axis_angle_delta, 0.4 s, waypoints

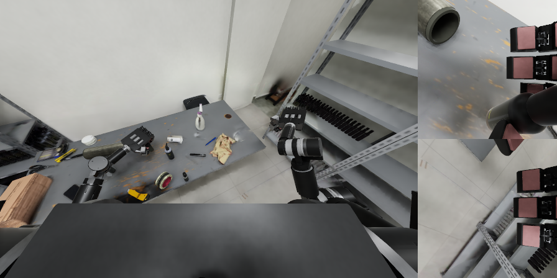R 625 -488 322, 76 15 -63, 16 -99 -4, 40, tips -23 92 160, -33 131 159, -39 153 137, -35 171 109. L 620 455 128, 18 -64 -75, -95 -30 4, 29, tips -23 -98 158, -28 -145 160, -40 -144 119, -39 -163 94. Base. Camera 113 -3 867, 61 -1 -79, 0 -100 1

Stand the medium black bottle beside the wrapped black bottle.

right position: 0.0 0.0 0.0; rotation: -0.59 0.70 0.41 0.1; gripper: 3.9; thumb: 0.0 0.0 -0.1; index: 0.0 -0.1 -0.1; middle: 0.0 0.0 0.0; ring: 0.0 -0.1 0.0
left position: -5.6 11.0 5.2; rotation: 0.13 -0.11 0.98 3.2; gripper: 2.8; thumb: 0.0 0.0 0.0; index: 0.0 0.0 0.0; middle: 0.0 0.0 0.0; ring: 0.0 0.1 0.0
base: 0.0 0.0 0.0
